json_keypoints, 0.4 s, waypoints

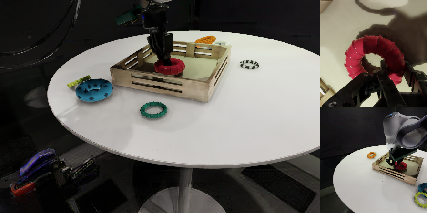R 618 181 27, 2 -26 -97, 22 94 -25, 29. Camera 171 -331 291, 54 65 -54, 76 -65 -4
{"arm": {"points": [615.6, 211.9, 142.4, 613.0, 157.8, 32.6, 623.9, 204.1, 20.5]}}

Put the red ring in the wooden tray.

{"arm": {"points": [617.1, 215.0, 138.0, 618.2, 175.0, 24.5, 622.5, 194.4, 19.5]}}
